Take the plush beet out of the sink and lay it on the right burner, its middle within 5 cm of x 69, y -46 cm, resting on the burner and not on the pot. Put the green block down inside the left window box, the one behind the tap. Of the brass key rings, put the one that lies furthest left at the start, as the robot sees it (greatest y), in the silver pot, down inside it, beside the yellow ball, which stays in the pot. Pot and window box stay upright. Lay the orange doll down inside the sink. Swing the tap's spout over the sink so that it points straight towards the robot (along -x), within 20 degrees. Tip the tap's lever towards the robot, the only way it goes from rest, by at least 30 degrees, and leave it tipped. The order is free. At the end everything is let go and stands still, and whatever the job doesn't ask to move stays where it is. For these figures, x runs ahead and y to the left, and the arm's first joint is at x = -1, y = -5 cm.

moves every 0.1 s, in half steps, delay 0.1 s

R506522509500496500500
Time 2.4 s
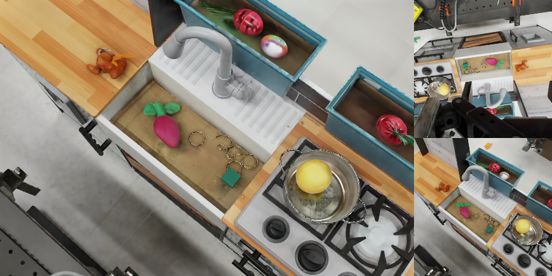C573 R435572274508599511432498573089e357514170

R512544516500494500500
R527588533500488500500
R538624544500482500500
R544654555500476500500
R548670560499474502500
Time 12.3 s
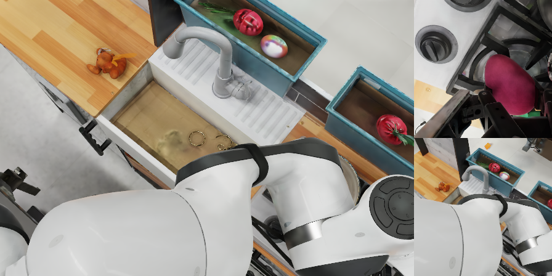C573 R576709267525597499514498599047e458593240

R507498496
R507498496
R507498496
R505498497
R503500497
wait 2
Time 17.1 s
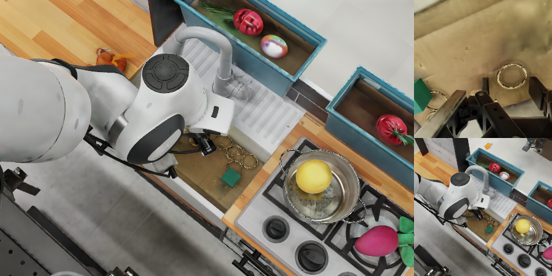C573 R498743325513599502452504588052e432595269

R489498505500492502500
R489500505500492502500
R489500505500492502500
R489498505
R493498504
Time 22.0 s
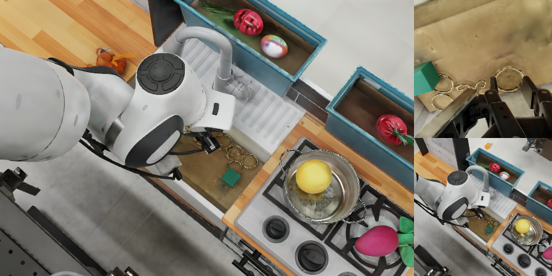C573 R501735324517598504444506582035e433587269

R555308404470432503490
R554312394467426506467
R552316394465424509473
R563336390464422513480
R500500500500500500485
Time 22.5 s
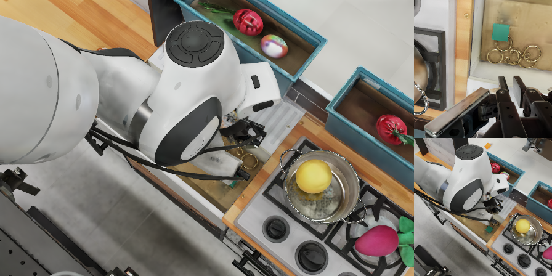C573 R516704311519598495415519549012e438562263

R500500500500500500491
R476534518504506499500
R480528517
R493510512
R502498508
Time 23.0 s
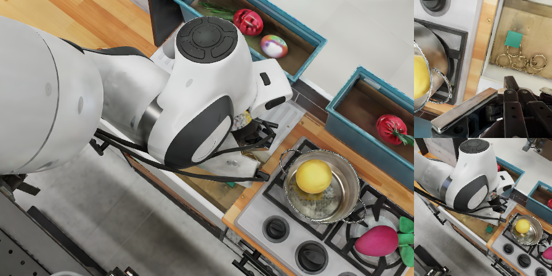C573 R517701308519598493412520543001e439558260

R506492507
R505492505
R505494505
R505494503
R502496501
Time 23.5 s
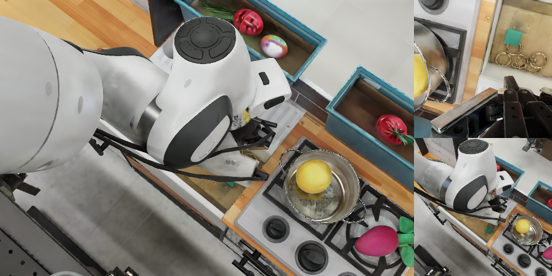C573 R518701309519598494412520544001e439559260

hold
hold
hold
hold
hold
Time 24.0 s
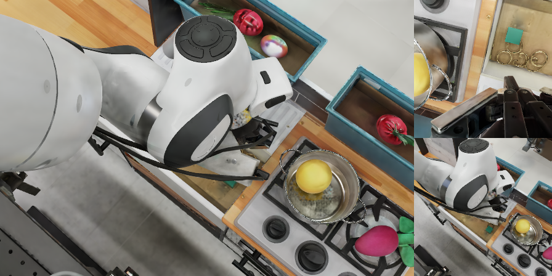C573 R518701309520598494413520544001e438559260

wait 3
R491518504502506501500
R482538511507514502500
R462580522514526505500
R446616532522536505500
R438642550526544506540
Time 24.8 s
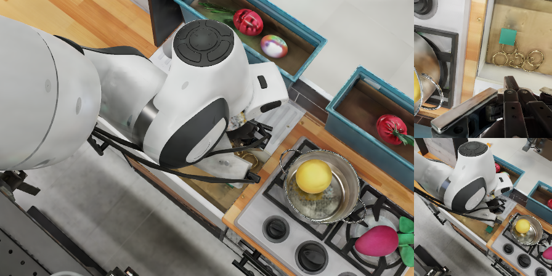C573 R515705310517598495416517551001e438562261

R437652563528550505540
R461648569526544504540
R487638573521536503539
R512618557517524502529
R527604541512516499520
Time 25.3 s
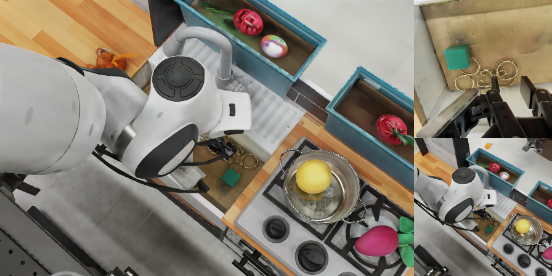C573 R504729318513599504431507572037e439579265

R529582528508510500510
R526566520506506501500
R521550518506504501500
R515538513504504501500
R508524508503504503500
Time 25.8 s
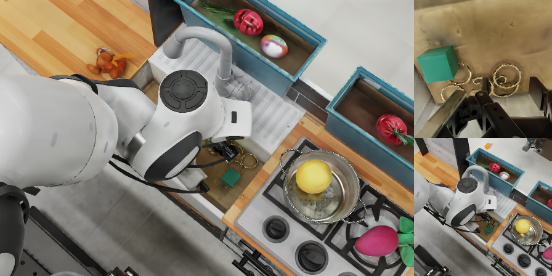C573 R506741321515599507434505575053e439593264

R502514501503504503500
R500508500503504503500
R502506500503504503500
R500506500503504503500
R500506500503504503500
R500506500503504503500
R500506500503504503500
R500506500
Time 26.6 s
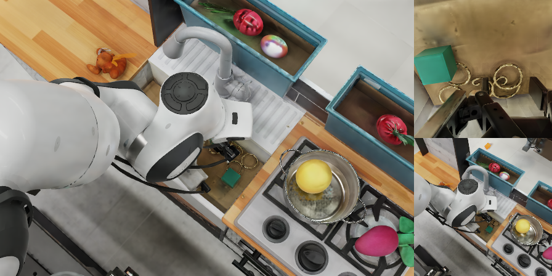C573 R507742321515599507434505575053e439596264

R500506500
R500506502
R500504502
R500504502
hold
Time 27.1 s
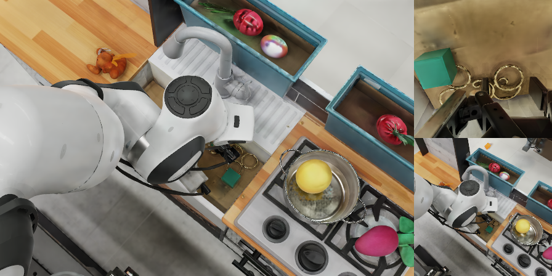C573 R507742321514599508436503577053e440596263

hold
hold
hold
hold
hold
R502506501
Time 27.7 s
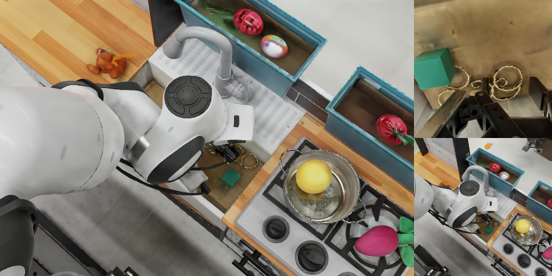C573 R507743322514599508436503576053e440597263

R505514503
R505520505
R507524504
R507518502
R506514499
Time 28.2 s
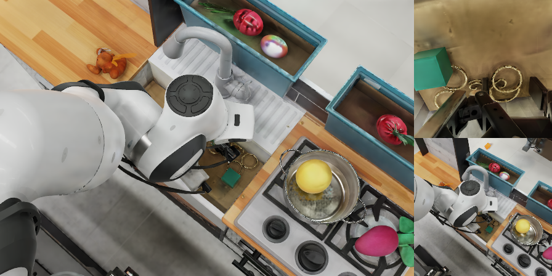C573 R507744322514599508435503576053e439599263

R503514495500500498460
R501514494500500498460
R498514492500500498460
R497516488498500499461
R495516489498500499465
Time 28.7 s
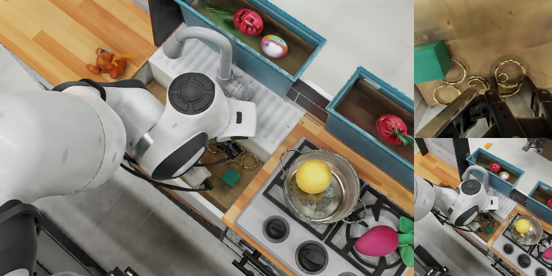C573 R508744324514599509435503576035e439599262

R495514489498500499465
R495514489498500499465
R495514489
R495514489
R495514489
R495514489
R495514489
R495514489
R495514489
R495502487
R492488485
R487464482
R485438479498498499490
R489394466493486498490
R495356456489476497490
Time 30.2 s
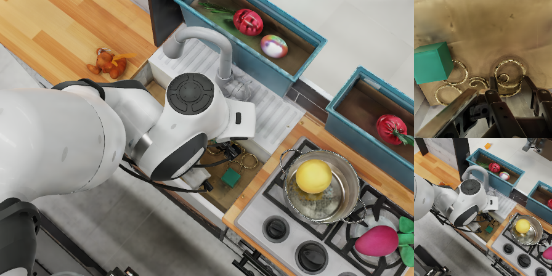C573 R508742323514599508434503575035e440596262

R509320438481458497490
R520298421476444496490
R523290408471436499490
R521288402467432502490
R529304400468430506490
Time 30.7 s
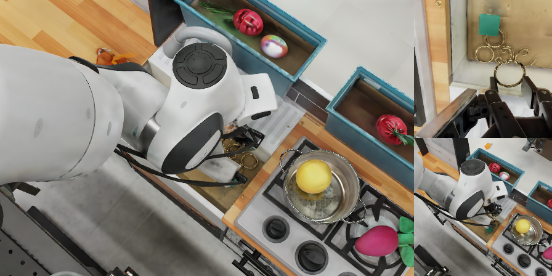C573 R516715316518598502416515552035e442572261

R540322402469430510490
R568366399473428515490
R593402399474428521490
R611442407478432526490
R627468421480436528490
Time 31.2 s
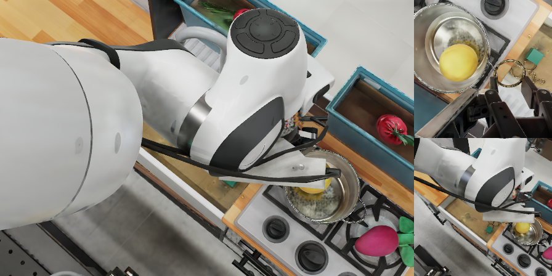C573 R531688297514598488401515508035e446554250

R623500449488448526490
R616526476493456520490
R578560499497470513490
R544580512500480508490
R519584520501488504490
